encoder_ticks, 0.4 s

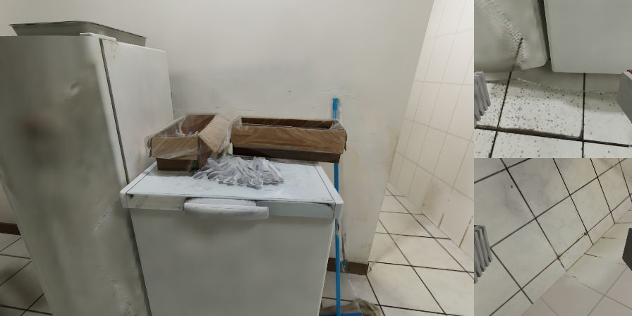R joints 50 14 -69 -27 -38 -69 64, 341 -950 -69, 59 -4 -81, 66 -56 50, 70. L joints -78 -88 105 -101 17 44 -19, 540 387 -391, 73 0 -68, -3 -100 -3, 70. Torso joints 397. Base. Head 0 21. Camera 91 -3 379, 93 2 -36, 1 -100 -1
2618,2203,1265,1737,1613,1262,2775,70,1162,1043,3239,897,2245,2547,1829,70,397,0,0,2048,2048,2285

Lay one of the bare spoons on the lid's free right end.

2497,2339,1325,1828,1521,1069,2877,70,1161,1043,3239,897,2245,2547,1829,70,397,0,0,2048,2048,2284
